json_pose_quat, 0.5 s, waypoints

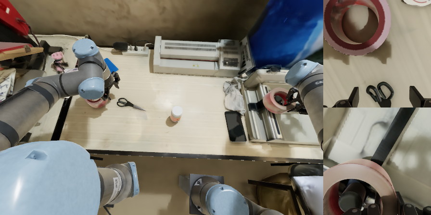R 393 -594 157, 1 0 -100, -85 -52 -1, 25. L 442 247 89, 0 0 -100, 92 -39 0, 74. Camera 101 -28 766, 38 2 -92, 7 -100 1
{"right": {"position": [0.393, -0.594, 0.157], "rotation": [0.003, -0.872, 0.490, -0.003], "gripper": 0.025}, "left": {"position": [0.442, 0.247, 0.089], "rotation": [0.000, 0.834, 0.551, -0.001], "gripper": 0.074}}

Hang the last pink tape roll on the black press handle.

{"right": {"position": [0.391, -0.595, 0.200], "gripper": 0.075}, "left": {"position": [0.442, 0.247, 0.090], "rotation": [0.000, 0.835, 0.550, -0.001]}}
